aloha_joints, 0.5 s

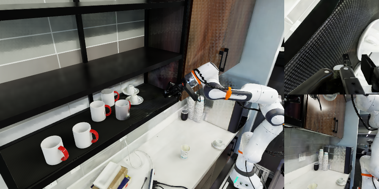R joints 22 -21 10 -102 6 135 70, 504 347 729, 65 44 -62, 33 56 76, 21. Camera -101 1219 1307, 59 -65 -48, -73 -68 0
[0.381, -0.363, 0.169, -1.785, 0.103, 2.350, 1.219, 0.23]

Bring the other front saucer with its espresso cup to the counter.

[0.337, -0.237, 0.222, -1.733, 0.017, 2.476, 1.370, 0.23]
